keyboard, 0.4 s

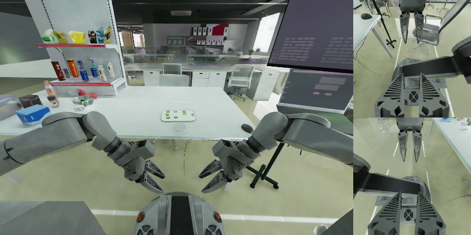R 114 491 319, -58 82 0, 0 0 100, 54. L -59 490 317, 57 82 1, 1 0 -100, 53. Base. Camera 557, 0 50 86, 100 -1 0

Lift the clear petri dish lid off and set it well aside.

R> x1 B 20 0 0.0
